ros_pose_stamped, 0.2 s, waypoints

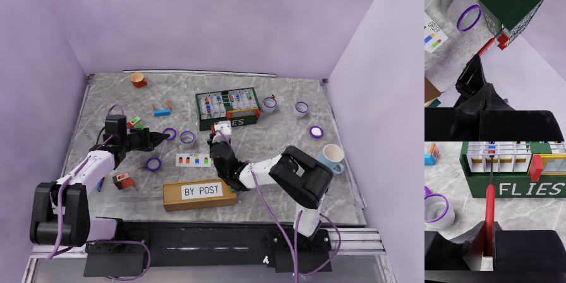R 356 -24 96, 96 15 -24, 16 -99 0, 12. L 332 159 161, 59 -59 -55, 71 6 70, 0. Camera -164 16 965, 51 -3 -86, -1 -100 2
right_pose: {position: {x: 0.3558, y: -0.0240, z: 0.0962}, orientation: {x: -0.786, y: -0.060, z: -0.614, w: 0.049}}
right_gripper: {position: 0.0116}
left_pose: {position: {x: 0.3322, y: 0.1586, z: 0.1608}, orientation: {x: 0.684, y: 0.553, z: 0.048, w: 0.473}}
left_gripper: {position: 0.0000}

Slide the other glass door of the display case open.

right_pose: {position: {x: 0.3581, y: -0.0235, z: 0.0959}, orientation: {x: -0.786, y: -0.062, z: -0.613, w: 0.050}}
right_gripper: {position: 0.0000}
left_pose: {position: {x: 0.3323, y: 0.1586, z: 0.1609}, orientation: {x: 0.685, y: 0.552, z: 0.048, w: 0.473}}
